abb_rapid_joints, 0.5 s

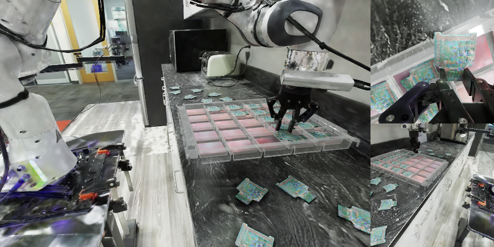R joints -15 46 9 -75 -8 116 -66, 715 -117 58, -7 -1 -100, -87 50 6, 29. Camera 334 -521 324, 17 88 -45, 98 -21 -3
MoveAbsJ [-15.2,45.7,8.8,-75.3,-8.1,115.8,-66.4], vmax, fine, tool0;
g_MoveTo 28.8;

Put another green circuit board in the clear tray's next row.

MoveAbsJ [-0.9,41.0,1.3,-82.5,-1.1,122.0,-7.0], vmax, fine, tool0;
g_MoveTo 0.2;
